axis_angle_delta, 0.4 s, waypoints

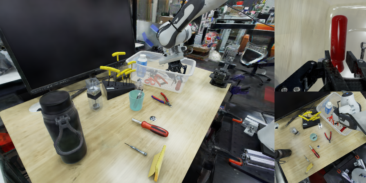R 470 -203 37, -44 1 -90, 89 14 -44, 34. Camera 293 569 434, 44 -71 -55, -83 -55 5

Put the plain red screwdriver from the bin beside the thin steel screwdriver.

position: -0.5 0.2 -1.3; rotation: 0.24 -0.97 -0.09 1.0
